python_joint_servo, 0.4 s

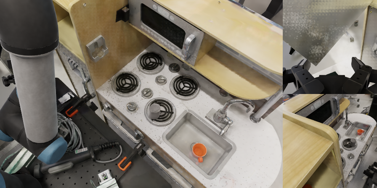R joints -168 -45 156 -222 -41 -42, 238 377 183, 7 78 -62, 91 -31 -28, 85. Camera 202 -289 921, 34 36 -87, 72 -69 0
arm.servo_j([-2.931, -0.787, 2.721, -3.867, -0.723, -0.731])
arm.gripper.move(0.085)

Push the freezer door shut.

arm.servo_j([-3.082, -0.978, 2.789, -3.670, -0.802, -0.880])
